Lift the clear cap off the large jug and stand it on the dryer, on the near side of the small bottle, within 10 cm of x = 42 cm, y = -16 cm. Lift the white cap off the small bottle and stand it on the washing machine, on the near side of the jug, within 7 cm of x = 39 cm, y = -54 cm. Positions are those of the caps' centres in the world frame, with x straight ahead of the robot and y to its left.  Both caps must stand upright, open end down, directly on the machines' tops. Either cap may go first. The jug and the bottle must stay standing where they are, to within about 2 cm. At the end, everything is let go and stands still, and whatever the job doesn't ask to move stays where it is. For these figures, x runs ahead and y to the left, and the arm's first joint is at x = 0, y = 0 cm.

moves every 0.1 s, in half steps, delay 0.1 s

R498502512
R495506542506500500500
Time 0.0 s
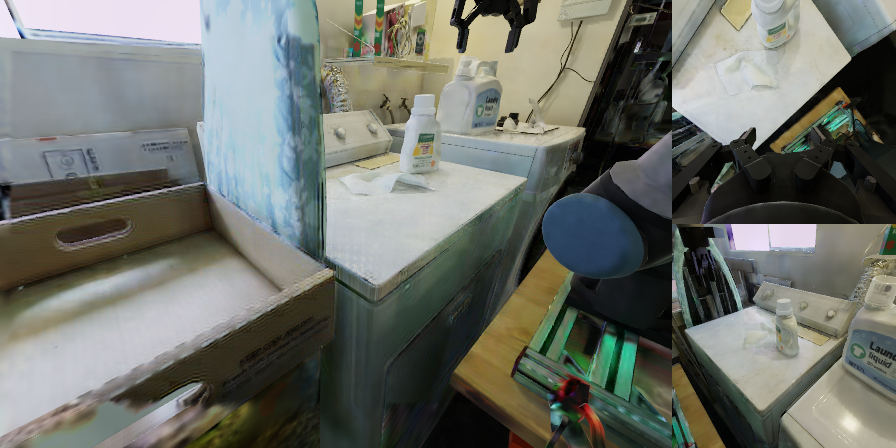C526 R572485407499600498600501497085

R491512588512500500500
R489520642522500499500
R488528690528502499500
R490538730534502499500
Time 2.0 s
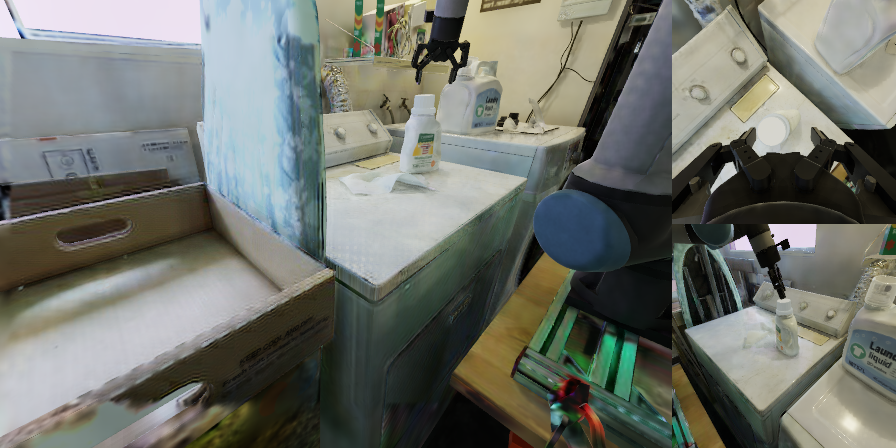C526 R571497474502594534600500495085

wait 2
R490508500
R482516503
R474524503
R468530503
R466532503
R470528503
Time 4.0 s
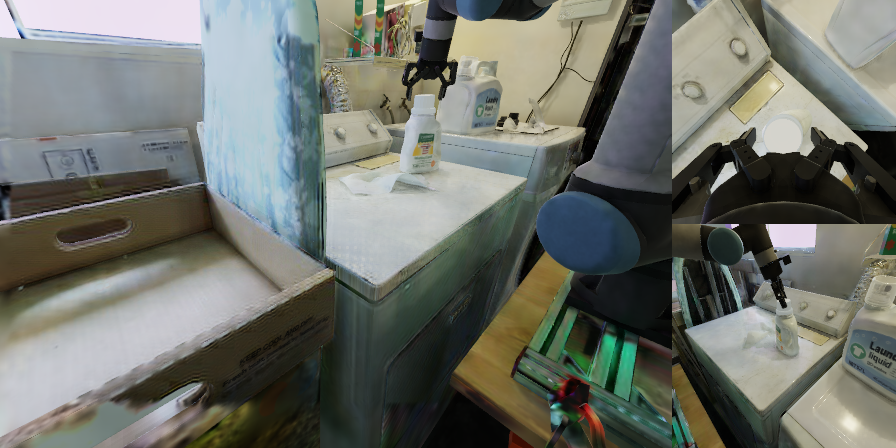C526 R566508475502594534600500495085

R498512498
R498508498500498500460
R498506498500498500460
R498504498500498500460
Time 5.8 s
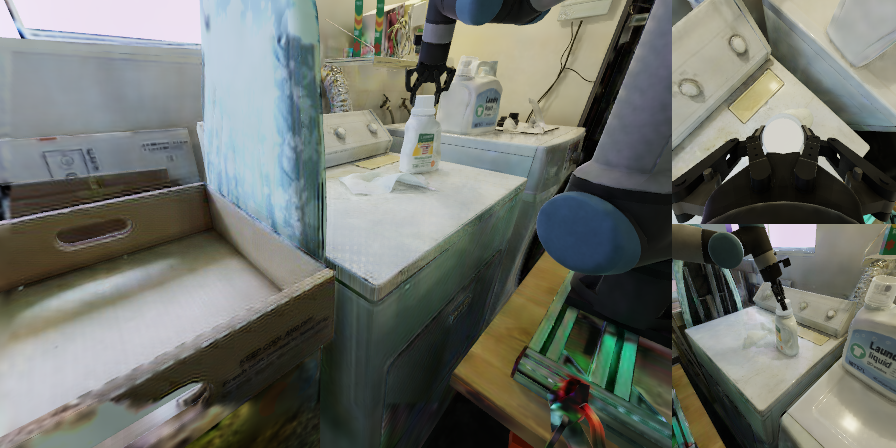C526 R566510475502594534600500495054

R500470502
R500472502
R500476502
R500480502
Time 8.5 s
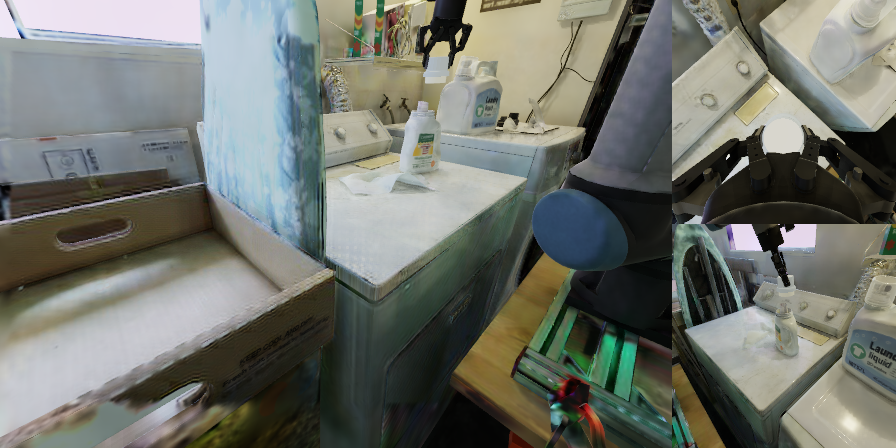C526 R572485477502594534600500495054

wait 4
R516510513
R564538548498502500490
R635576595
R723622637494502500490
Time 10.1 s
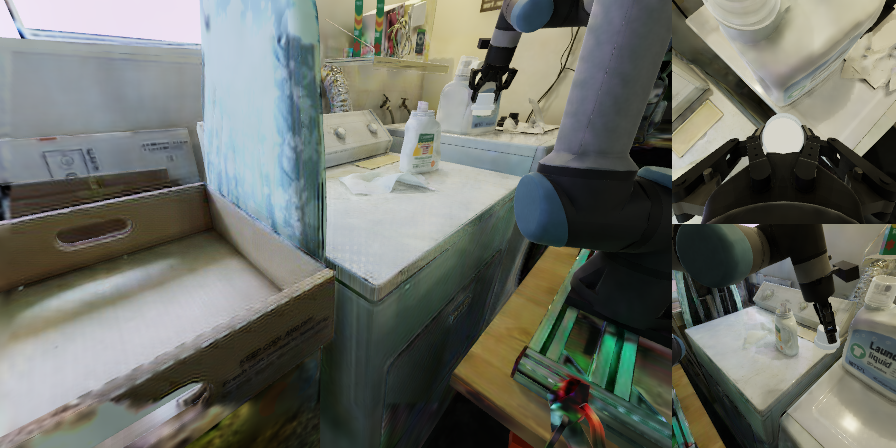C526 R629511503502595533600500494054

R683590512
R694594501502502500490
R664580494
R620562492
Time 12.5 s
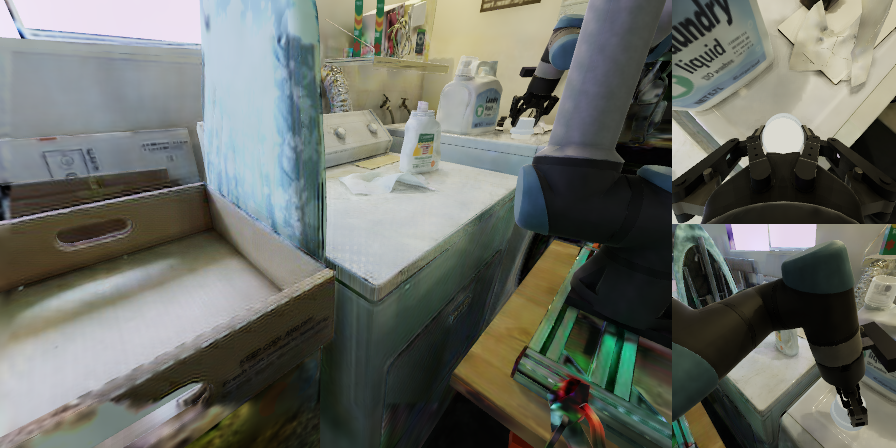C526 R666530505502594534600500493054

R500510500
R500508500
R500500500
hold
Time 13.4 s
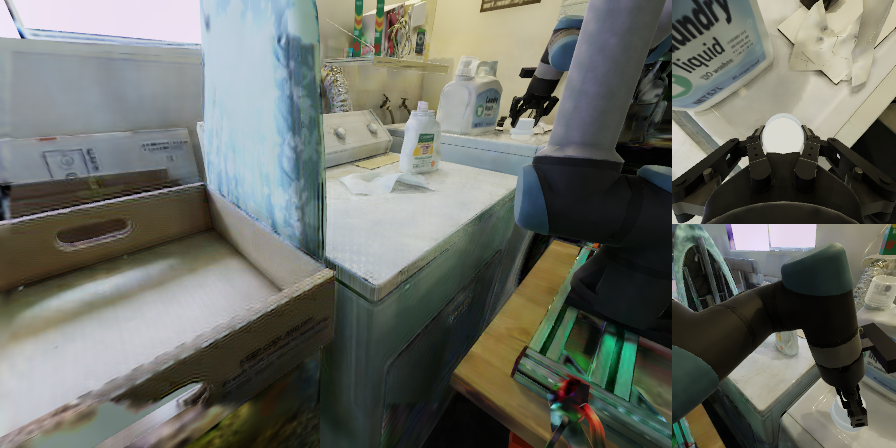C526 R666530505502594534600500493054

R500500500500500500530
R500500500500500500524
R500500500500500500509
hold
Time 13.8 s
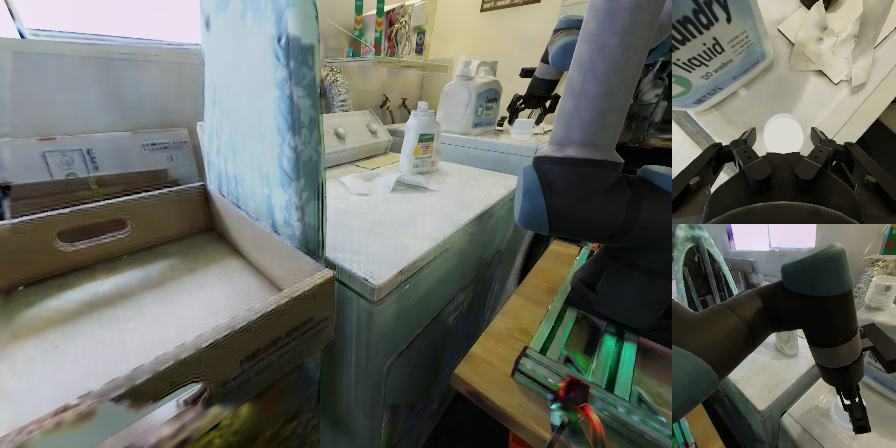C526 R666530505502594534600500493084

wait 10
R500466500
R500430500
R486390508502506500500
R475358517504512500500
R457338527504518498500
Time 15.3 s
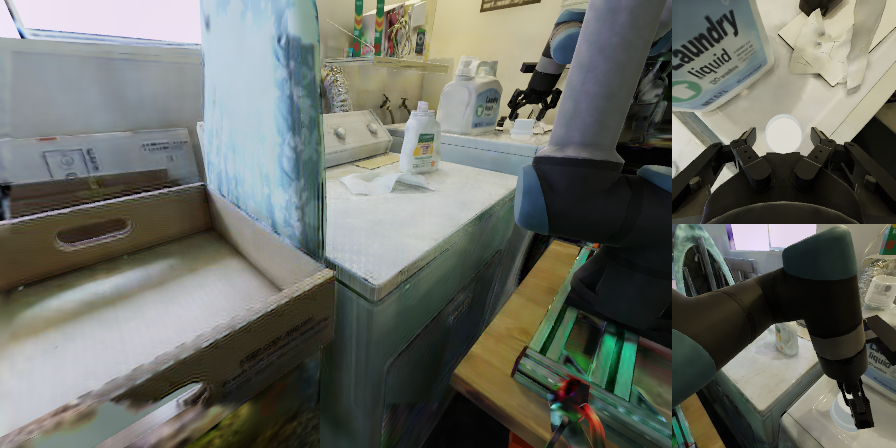C526 R666527505502594533600500493084

R445330536504522498500
R455364530504518498500
R449364532504518498500
R447360532506518498500
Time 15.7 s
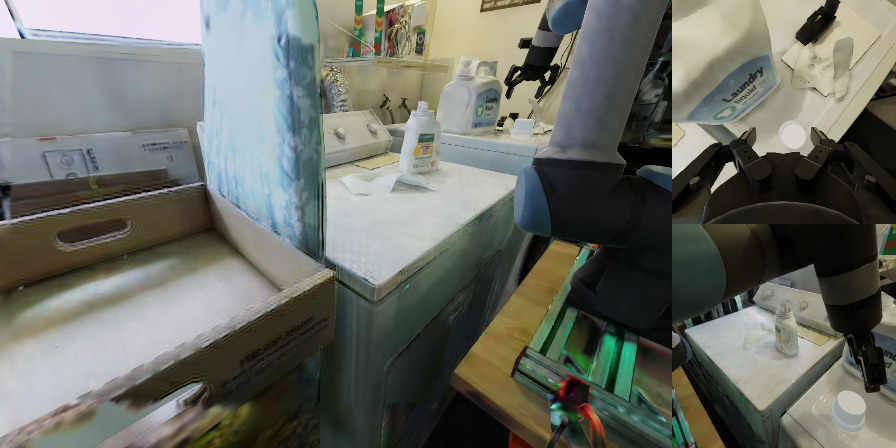C526 R660507509505594534599500485084

R437350538506520498500
R429342544506522498500
R418346553506524498500
R433384542504518498500
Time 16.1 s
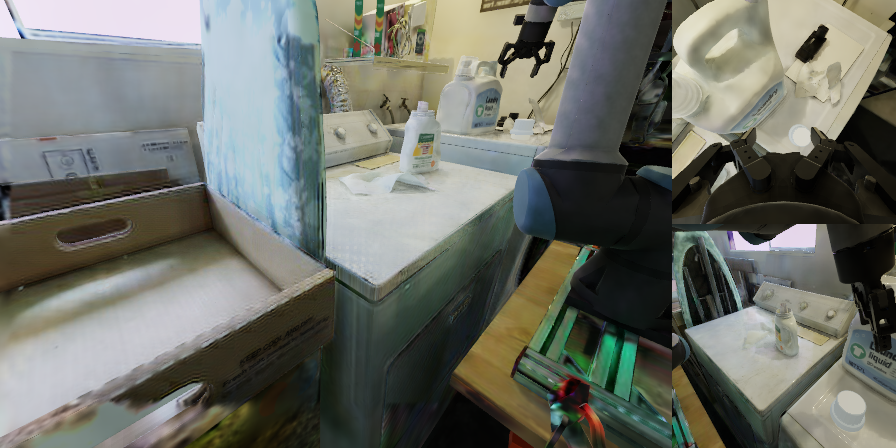C526 R654493513508593535598500478084

R426390547504520498500
R416398553504520500500
R402396563504522500500
R388394572504522500500
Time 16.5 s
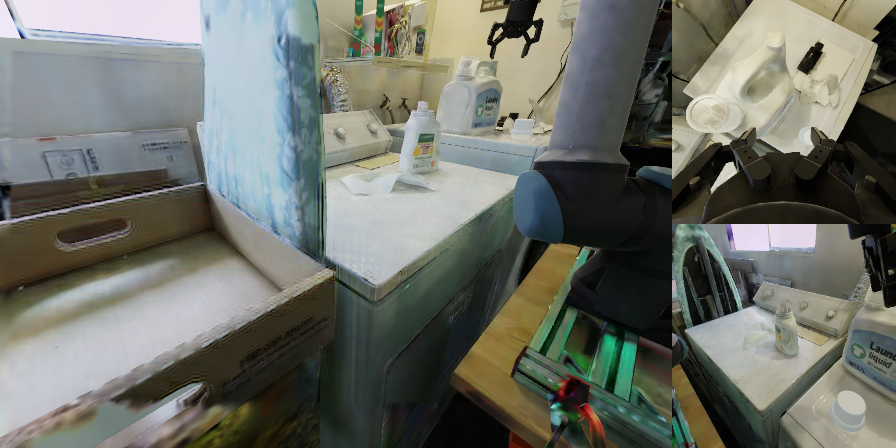C526 R644477519512593536595500468084

R379394578504524498500
R384404572504522498500
R392412568504520498500
R422438547504514498500
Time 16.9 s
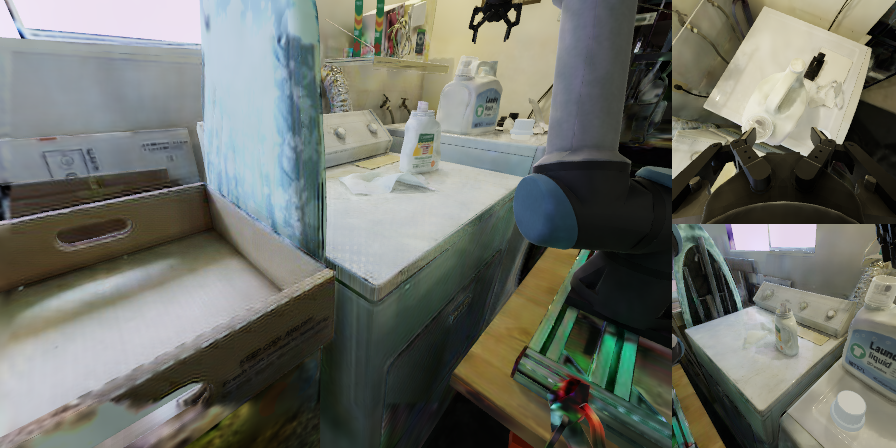C526 R630464529516592536591500460084

R449460530502510500500
R472478515
R488488508
R494494504
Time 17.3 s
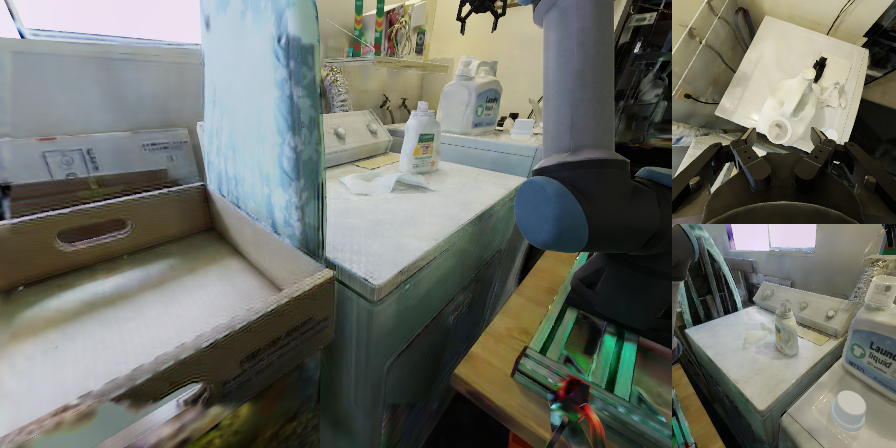C526 R622459533518592536589500455084

R498496502
hold
hold
hold
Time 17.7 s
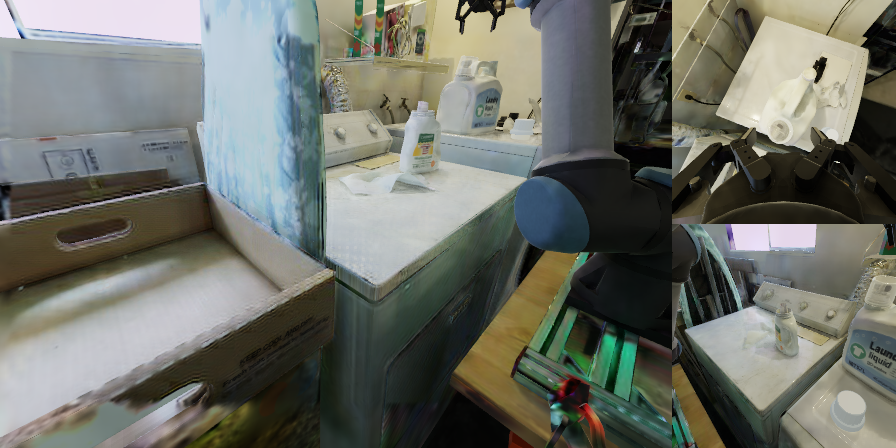C526 R622458534518592536589500455084

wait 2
R500512502
R498524504
R498534504
R496538504
R494540504
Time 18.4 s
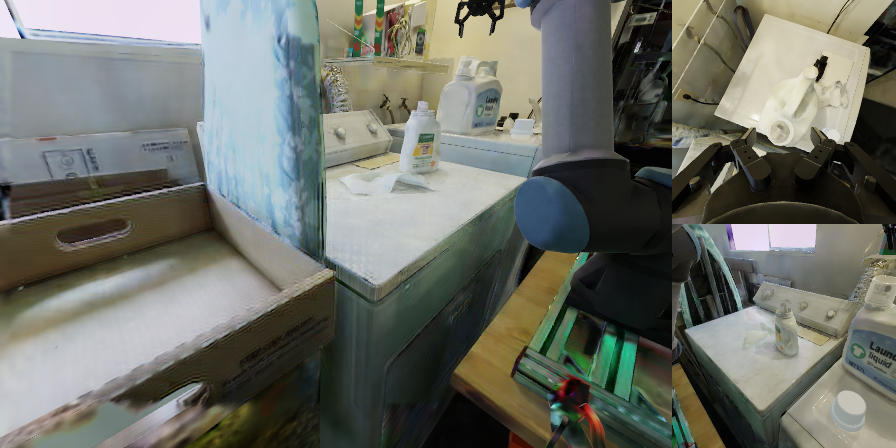C526 R622460534518592535589500455084

R496532502
R494532502
R494532502
R494534502
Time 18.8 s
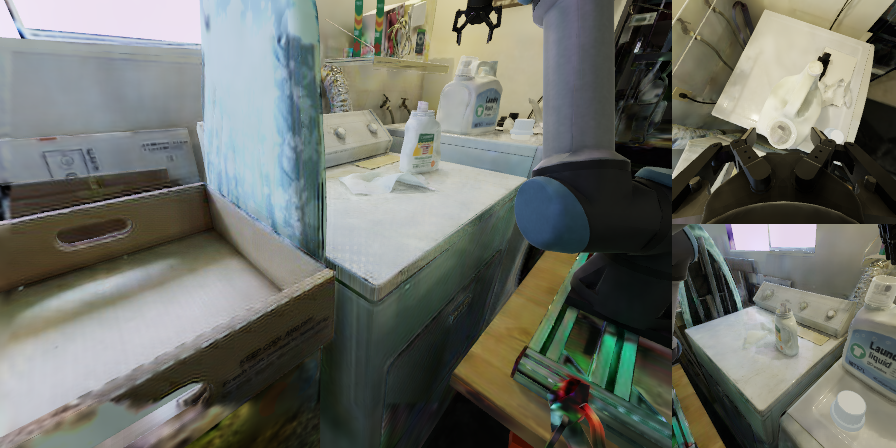C526 R621466535518592535589500455084

R494536502
R494538502
R496530502
R496530500
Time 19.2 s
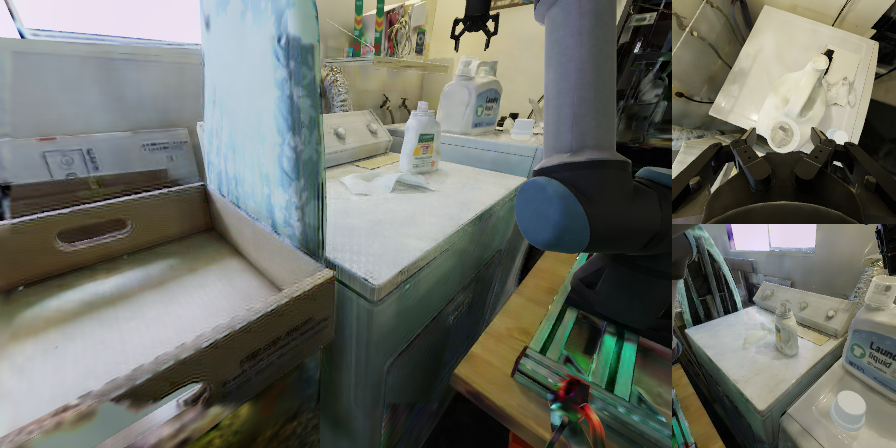C526 R621472536518592535589500455084

R498530498
R498534498
R498536496
R498538496
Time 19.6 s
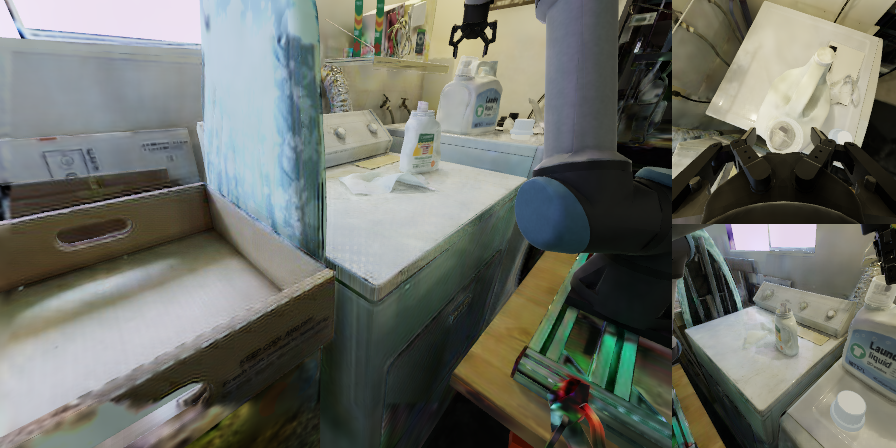C526 R621477536518592535589500455084

R498532496
R498524496
R500518496
R500510496
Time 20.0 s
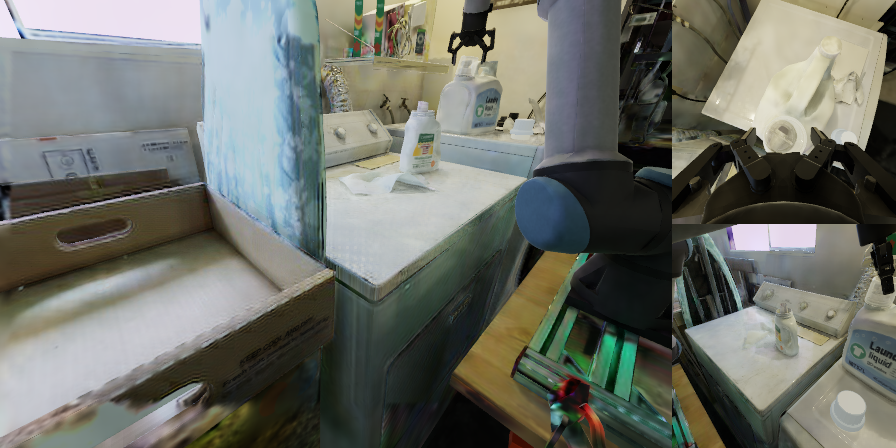C526 R620482536518592535589500455084

R500506496
R500500496502500500460
R500496496502500500460
R500494496502500500460
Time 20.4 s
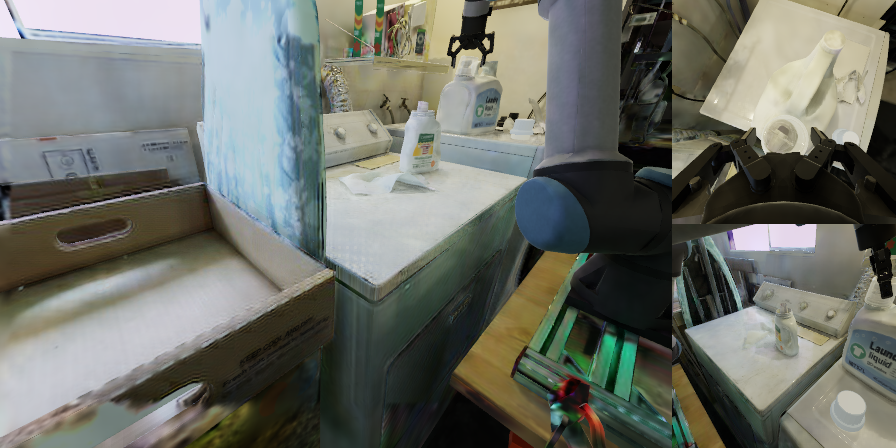C526 R620484536518592535589500455084

R500492496
R500492498502500500460
R500494498502500500460
R500496500502500500460
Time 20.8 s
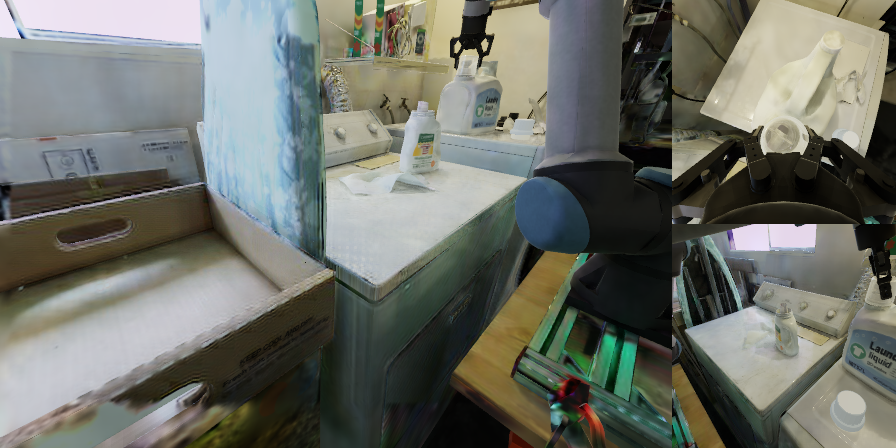C526 R620483536518592536589500455060

R500498500500500500460
hold
hold
hold
hold
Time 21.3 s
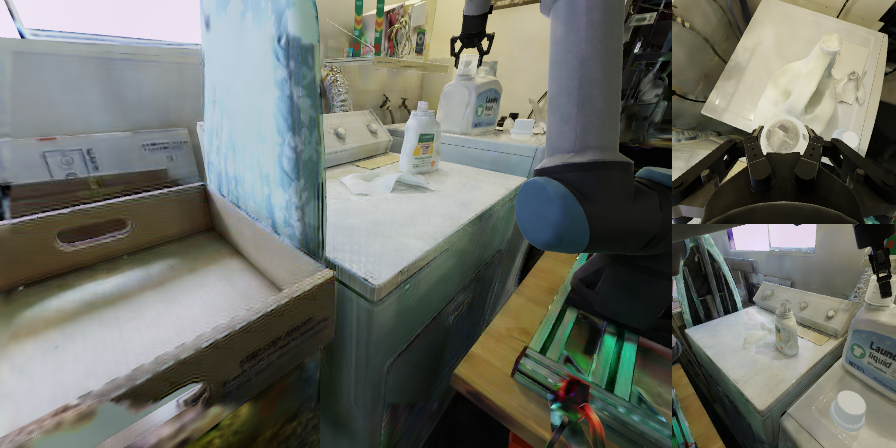C526 R620483536518591536589500455060

R500494502
R500486502
R500462502
R500440502
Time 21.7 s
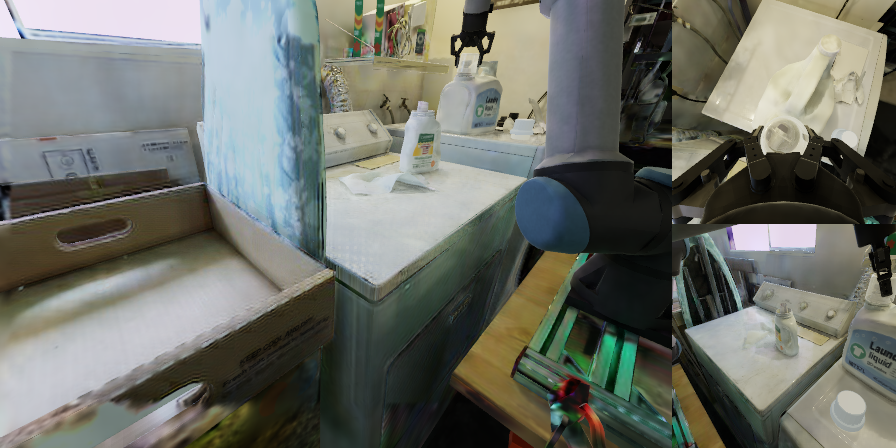C526 R620481536518591536589500455060

R500410502
R500386502
R491384478500492500490
R482386455500484500490
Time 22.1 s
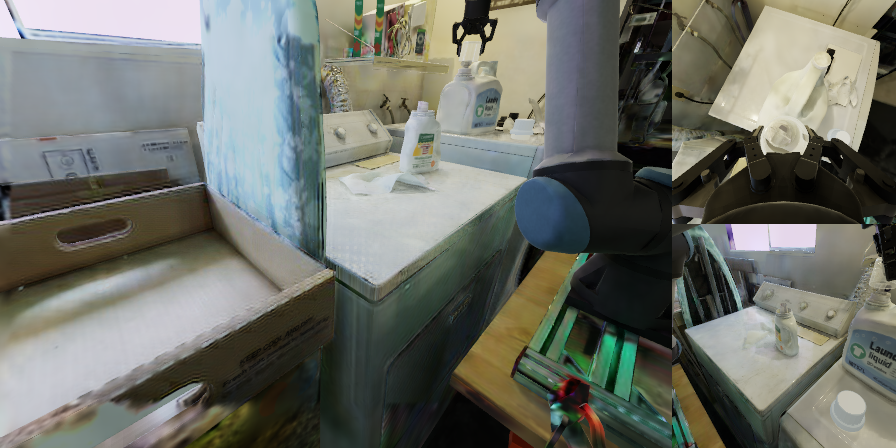C526 R620473536518591536589500455060

R472400427500476500490
R465408407500470500490
R461414399500470500490
R461422397500470500490
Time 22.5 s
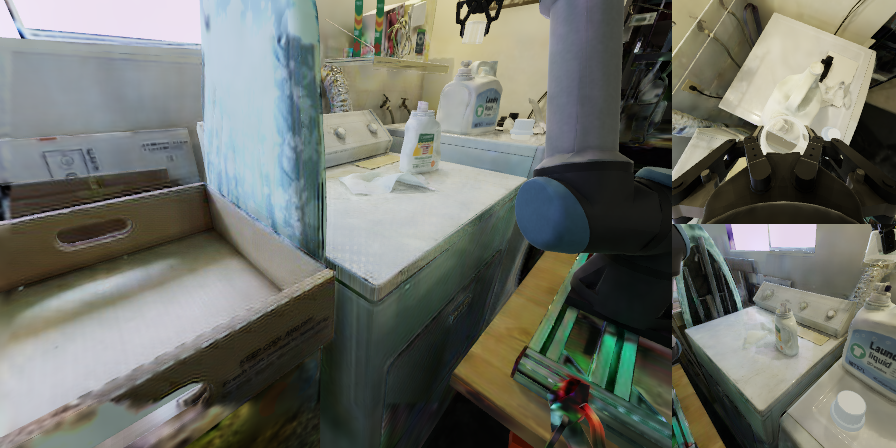C526 R618458529515592537593500462060

R469442421500478500490
R478462447500484500490
R487480468500490500490
R491490482
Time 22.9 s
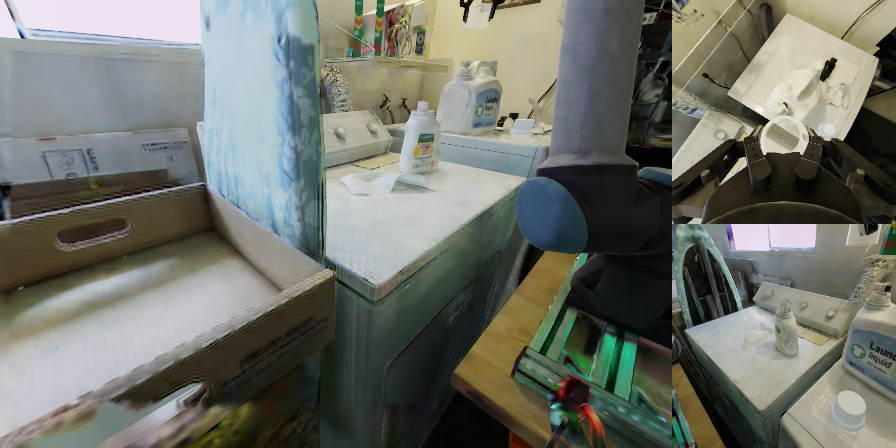C526 R614451519511592539596500471060

R496496490
R496498494
R498500496
hold
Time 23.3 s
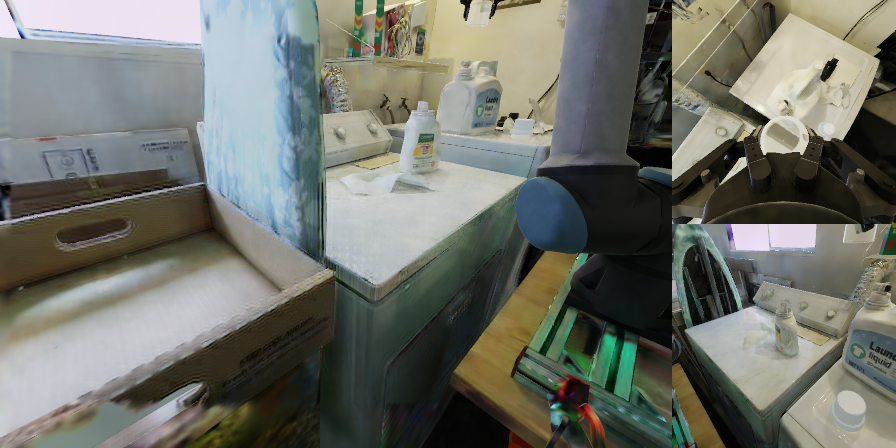C526 R614450517511591539596500473060

hold
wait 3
R500502502
R500510500
R498522498500496500490
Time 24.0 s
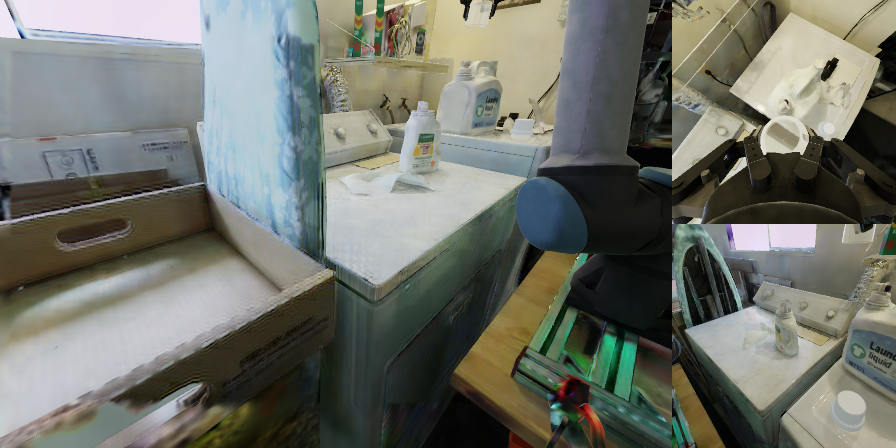C526 R613450517510592539597500474060

R498536492498492500490
R496554486498486500490
R495572478498482500490
R493590470498478500490
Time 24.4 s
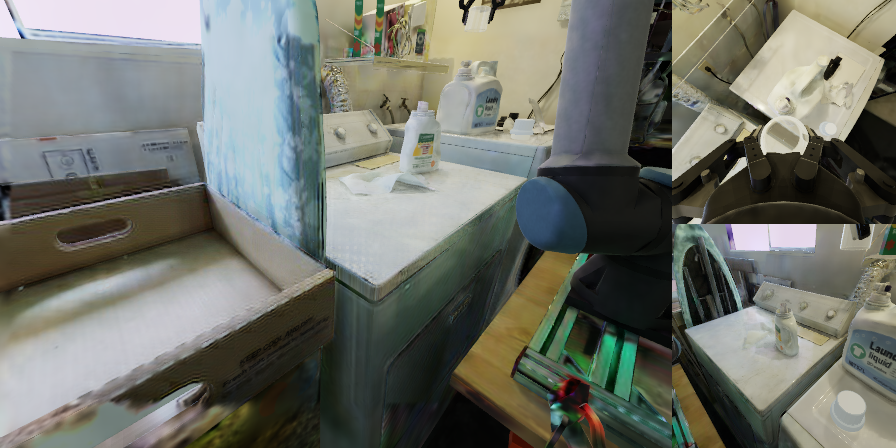C526 R613454516509592539597500477060

R493608460498474500490
R490624448496472500490
R488640436496470500490
R485654422496468500490
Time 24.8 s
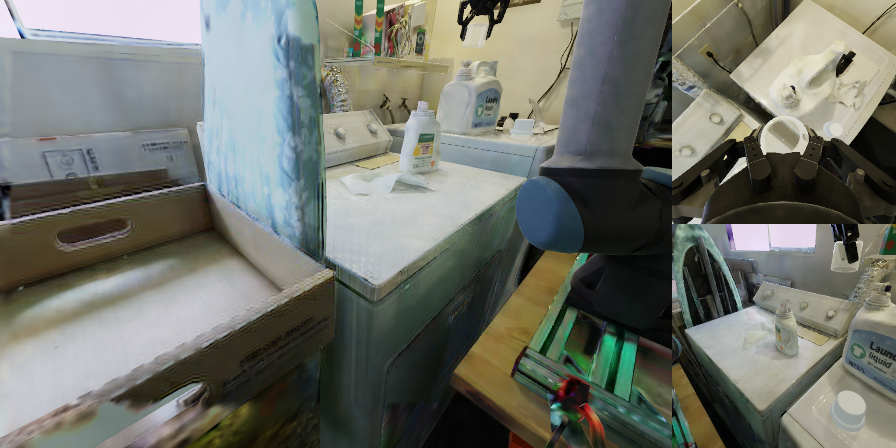C526 R611466512505592538599500487060

R483668407498466500490
R478680393498464500490
R476688379500462500490
R473694365500462500490
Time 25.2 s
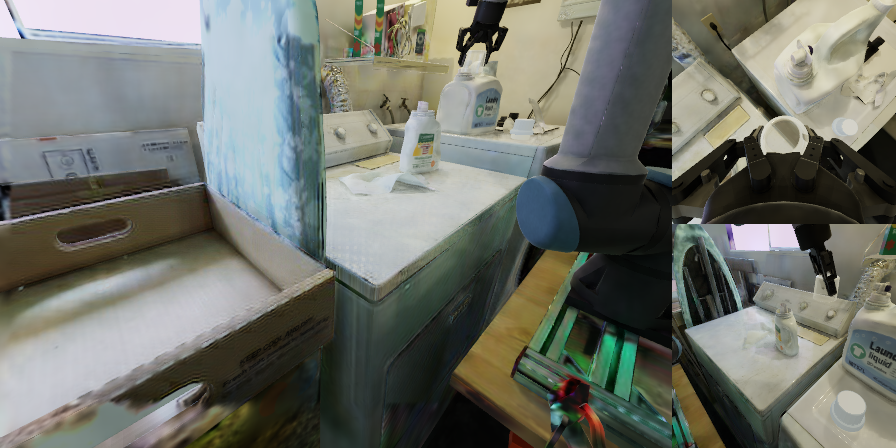C526 R609486502500593537600500501060

R469696355500462500490
R467698345500462502490
R464694337502464502490
R462690333502464502490
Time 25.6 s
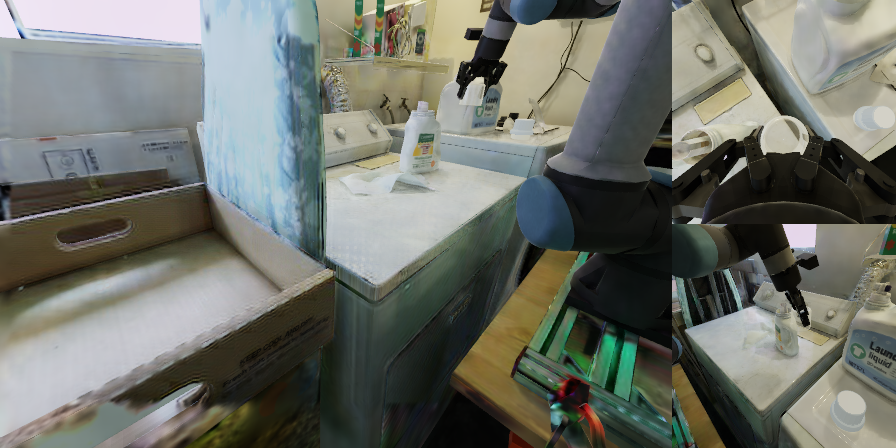C526 R605509485493593537599500517060

R462680331502466502490
R460670333504468500490
R463656339504472500490
R463642351504474500490
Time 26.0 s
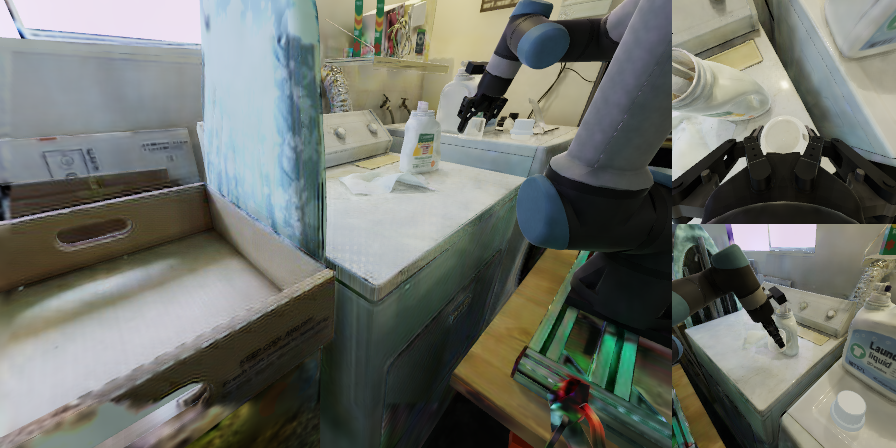C526 R601529467488592536596501529060

R467624365504478500490
R470604385502480502490
R477582407502484502490
R484558433502488502490
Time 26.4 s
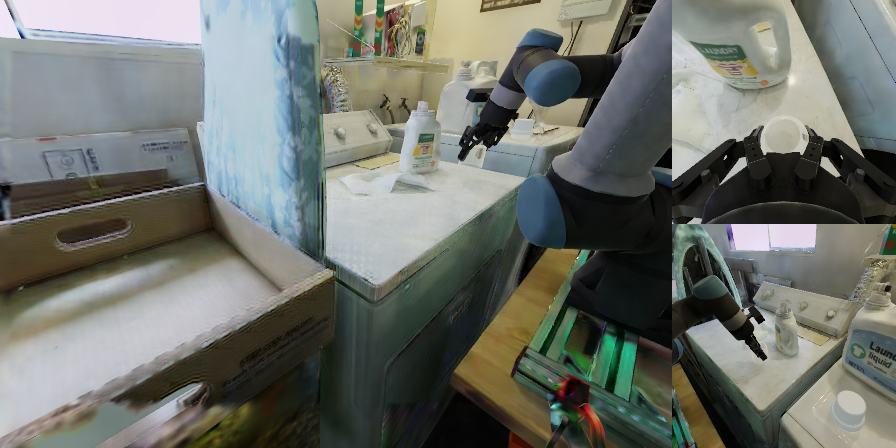C526 R597545450484592537592500539060

R491538456500494500490
R495522476
R498512488
R500506494
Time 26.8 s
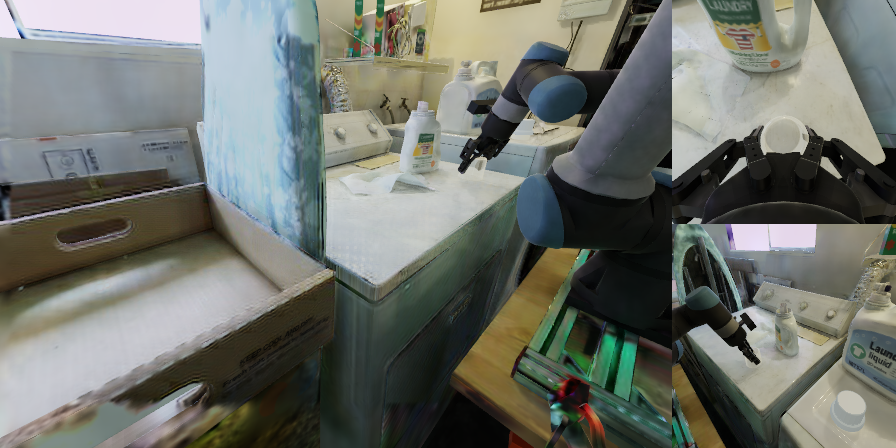C526 R595552442482591536590500544060

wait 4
R500502500
R500504500
R500506500
R500508500
R500508500
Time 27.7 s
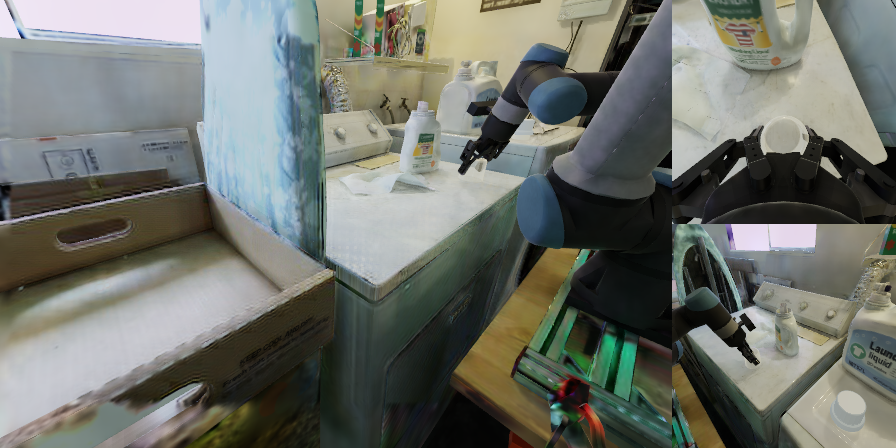C526 R595553441482592536590500544060

R500510500
R500508500
R500508500
R500508500
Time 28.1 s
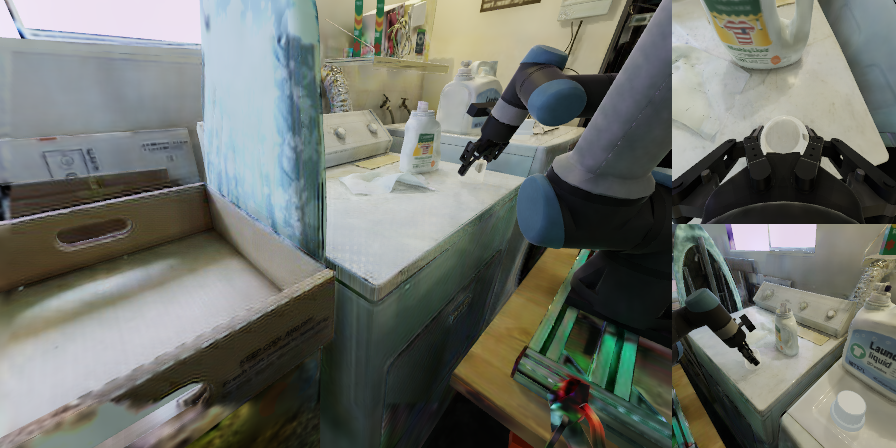C526 R595553441482592536590500544060

R500510500
R500510500
R500510500
R500510500
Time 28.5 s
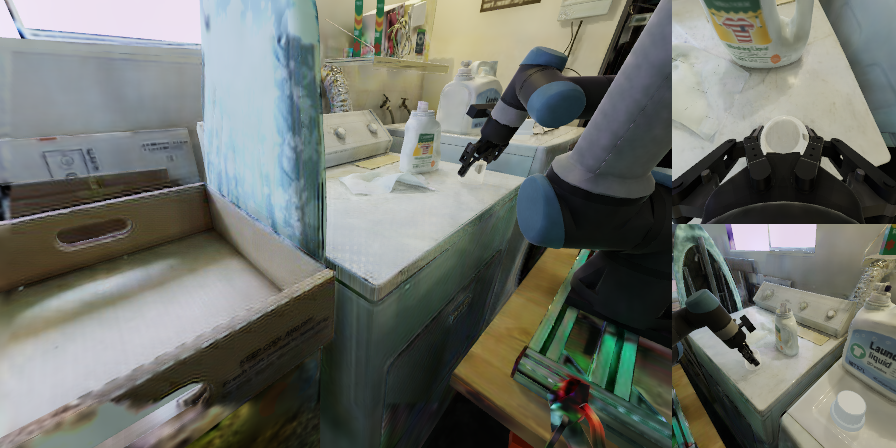C526 R595554441482592536590500544060

R500510500
R500510500
R500510500
R500500500
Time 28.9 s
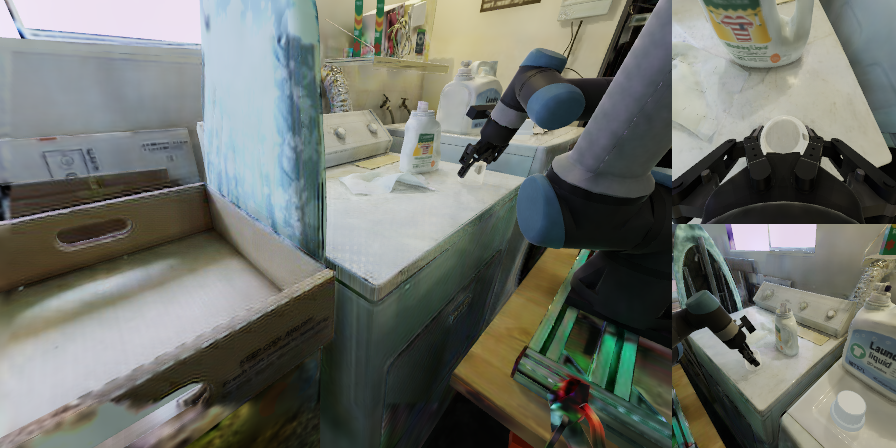C526 R595555441483591537590500544060

hold
R500498498
R500496500
hold
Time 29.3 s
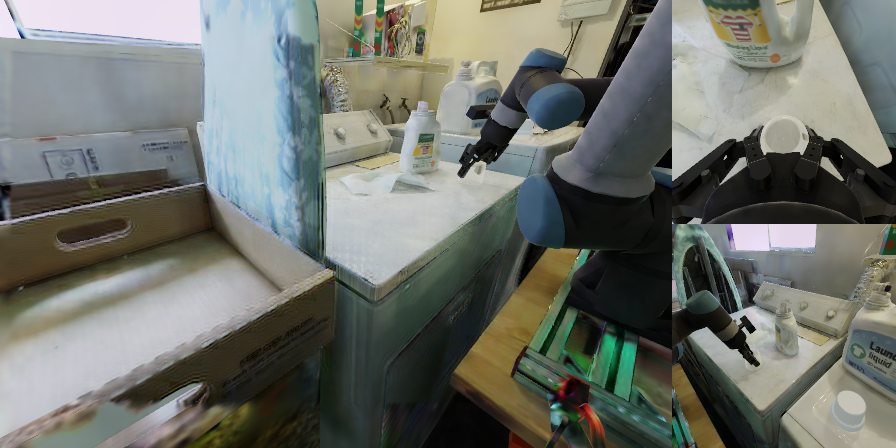C526 R595555441483591536590500544060

hold
R500498502502500500525
R500498502502500500525
R500456502502500500525
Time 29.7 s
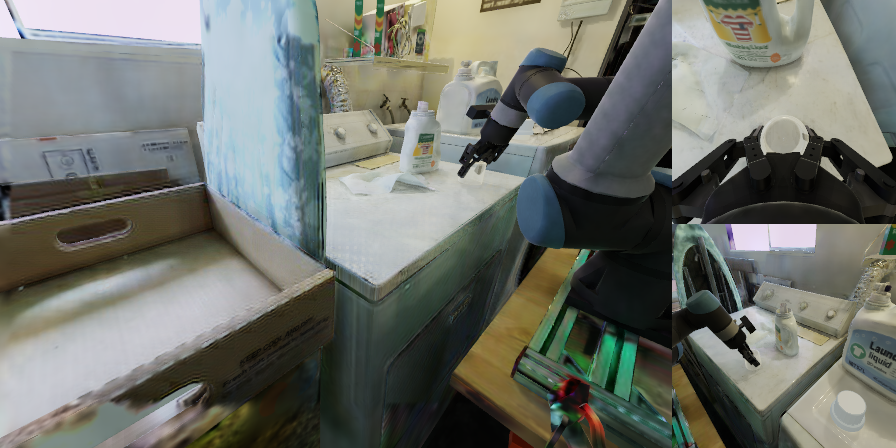C526 R595555441482592536590500544060

R500414500500500500525
R509374482500500500521
R517346463500500500505
R517376463
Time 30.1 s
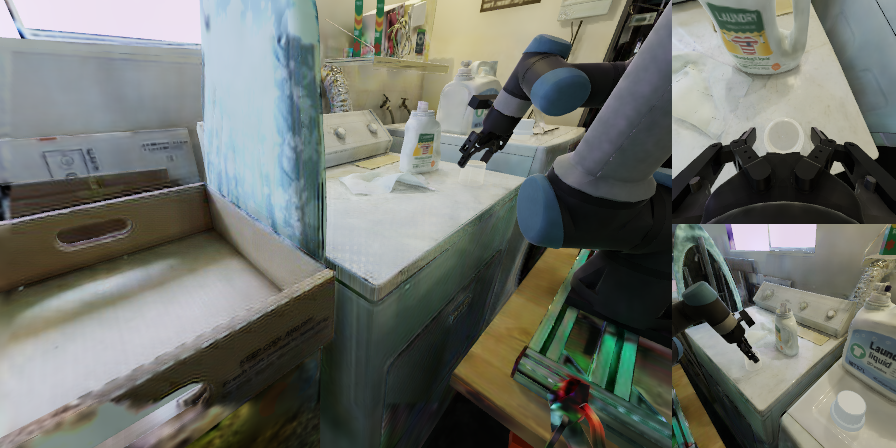C526 R595547441483591536590500543085

R513412470
R507450480
R504474490
R502488496
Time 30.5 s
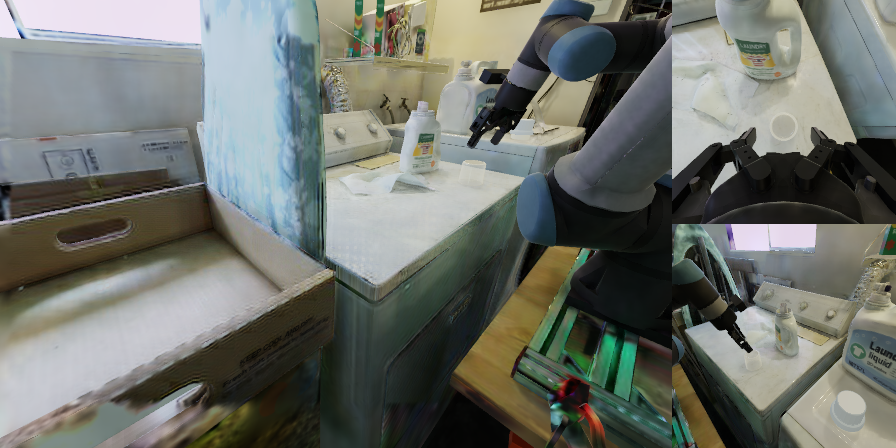C526 R597534437483591537590500543085

R500494498
hold
hold
R500504502
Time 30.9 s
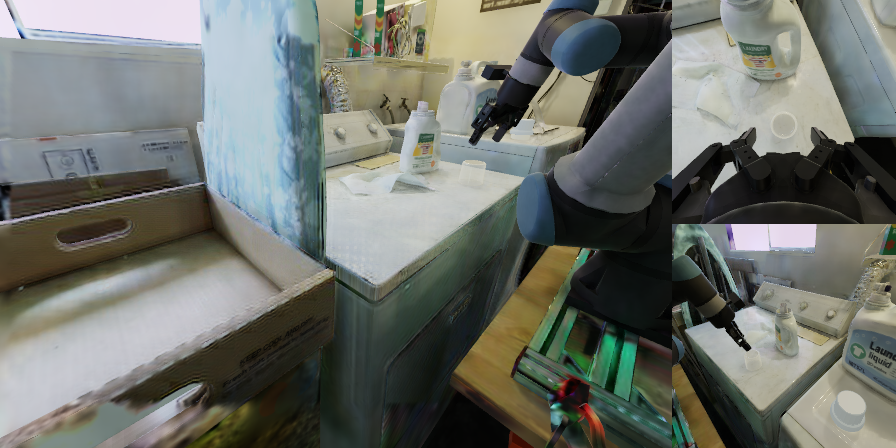C526 R597533436483591537590500544085

R500504502
R500504502
R500504502
R500504500
R500504500
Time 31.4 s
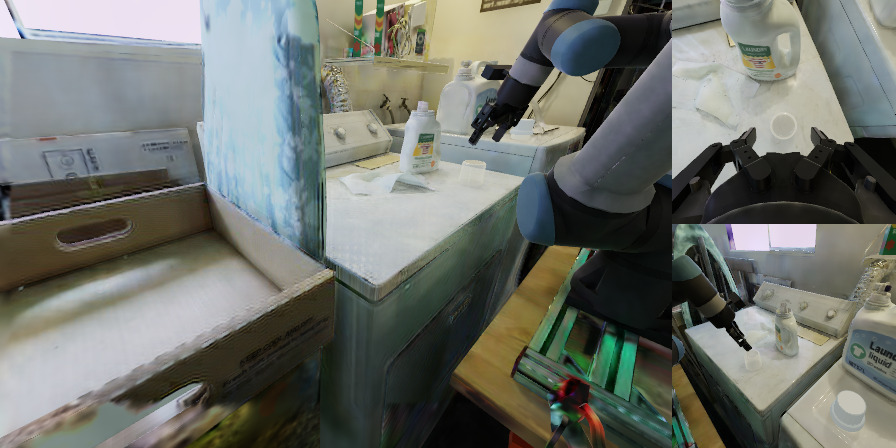C526 R597533437483591537590500544085

R498504498
hold
hold
hold
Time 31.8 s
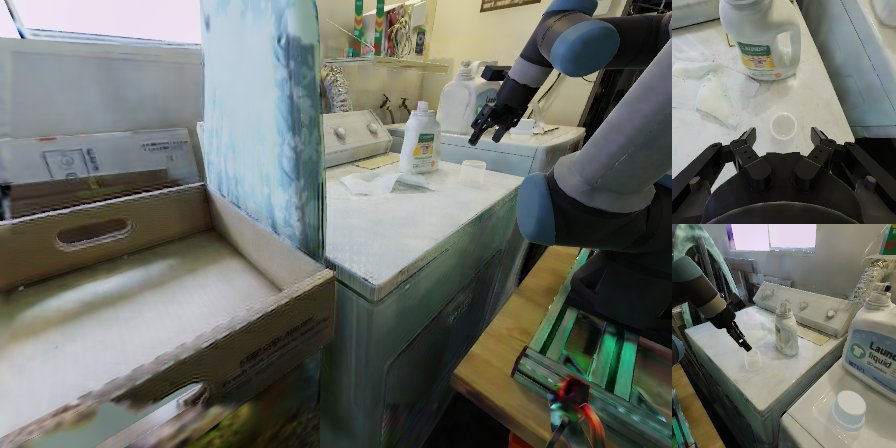C526 R597533437483591537590500544085

hold
hold
hold
hold
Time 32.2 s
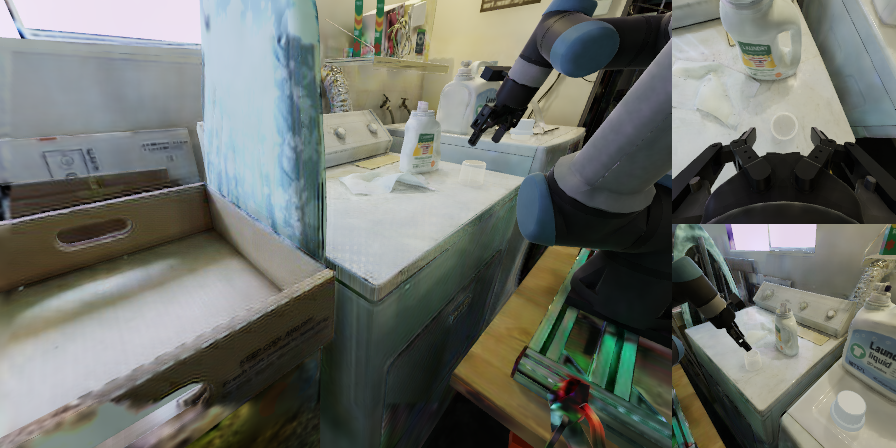C526 R597533437482591537590500544085

hold
hold
hold
hold
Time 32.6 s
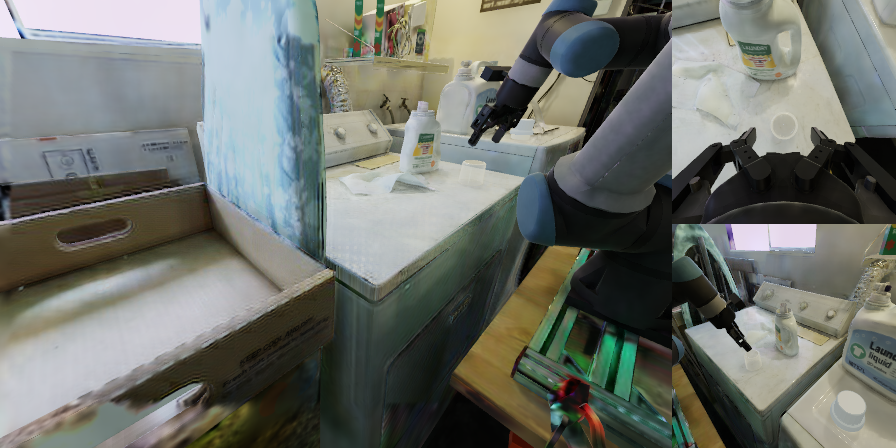C526 R597533437483591537590500544085

hold
hold
hold
hold
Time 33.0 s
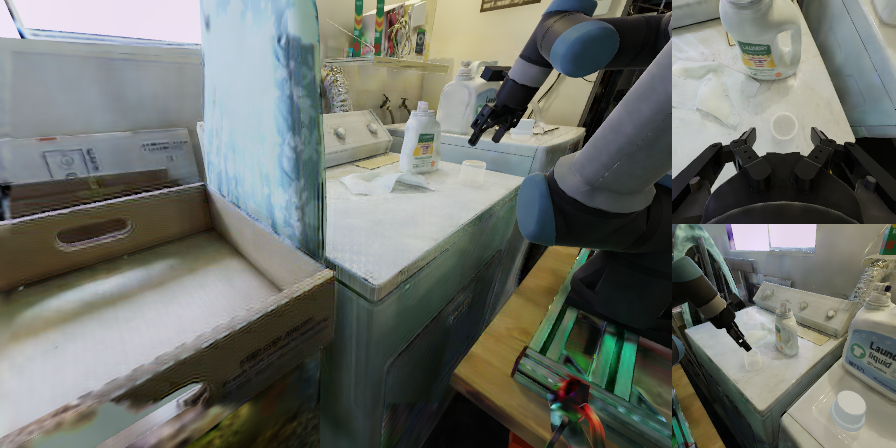C526 R597533437483591537590500544085

done
